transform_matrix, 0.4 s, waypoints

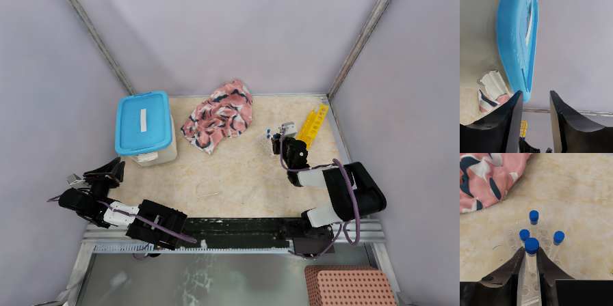R 378 -204 112, 94 26 -20, 26 -97 -1, 11. L 216 423 215, 100 5 -7, 7 -1 100, 28. Camera -108 -23 859, 48 3 -87, 0 -100 -3
right matrix: 0.198 0.262 0.945 0.378 0.044 -0.965 0.258 -0.204 0.979 -0.010 -0.202 0.112; gripper: 0.011
left matrix: -0.045 0.070 0.997 0.216 0.999 -0.007 0.046 0.423 0.010 0.998 -0.070 0.215; gripper: 0.028

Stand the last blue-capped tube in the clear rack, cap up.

right matrix: 0.172 0.269 0.948 0.376 0.037 -0.963 0.267 -0.206 0.984 -0.011 -0.176 0.106; gripper: 0.000
left matrix: -0.044 0.070 0.997 0.216 0.999 -0.007 0.045 0.423 0.010 0.998 -0.069 0.215; gripper: 0.029
